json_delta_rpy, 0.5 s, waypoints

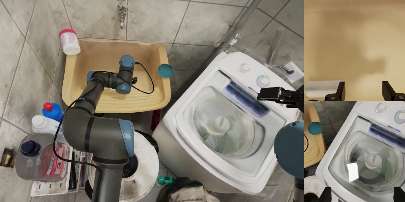R 607 -264 1310, 41 2 -91, 6 -100 0, 88. L 878 256 672, 16 4 -99, 28 -96 0, 57. Camera 285 91 1721, 45 -3 -89, 24 -96 15

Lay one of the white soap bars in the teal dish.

{"right": {"position": {"x": 0.1, "y": 0.1, "z": -0.1}, "rotation": {"roll": -0.1, "pitch": 0.0, "yaw": 0.0}}, "left": {"position": {"x": -12.1, "y": 20.1, "z": -1.5}, "rotation": {"roll": 0.0, "pitch": -0.1, "yaw": 0.0}, "grip": 1.00}}
